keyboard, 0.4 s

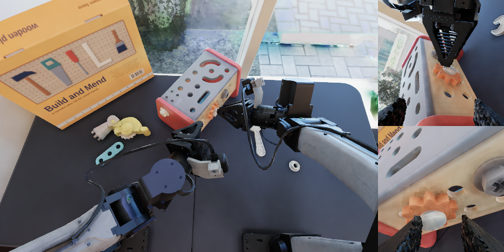R 90 493 258, -83 40 39, 56 59 58, 37. L 19 446 167, 50 29 82, 26 85 -46, 61. Camera 614, -2 92 39, 100 3 0

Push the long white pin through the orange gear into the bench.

R> d18 f10 w18 i12 e1 l8 x1 L> d3 r4 s3 k3 l2
